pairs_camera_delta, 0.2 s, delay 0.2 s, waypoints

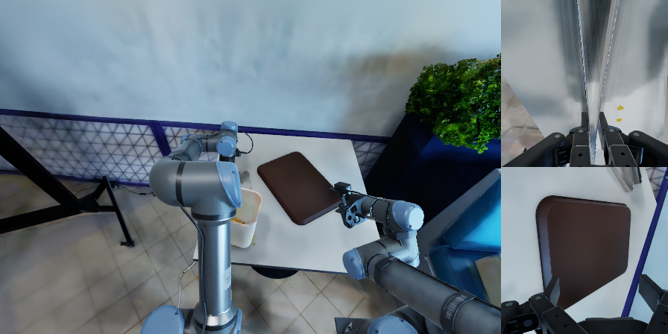R 330 129 911, -34 -1 94, -33 -93 -14, 87. L -127 88 1158, -11 87 47, 96 22 -18, 13. Camera 1702, 1 -65 -76

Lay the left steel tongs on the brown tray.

R: position x=+0 y=-7 z=-8 rotation rx=+0.1 ry=+0.1 rz=-0.1 grip=+1 | L: position x=+0 y=-8 z=-10 rotation rx=-0.3 ry=+0.0 rz=-0.1 grip=-13
